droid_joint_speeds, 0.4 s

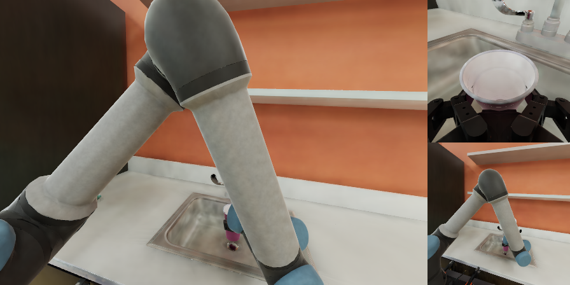R joints -243 -51 115 -130 -31 -117, 526 -274 103, 68 57 -47, 65 -76 0, 76. Camera -62 -324 508, 95 25 -16, 27 -96 6

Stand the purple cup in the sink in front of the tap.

[0.00, 0.10, -0.01, -0.09, 0.00, 0.00, 0.11]
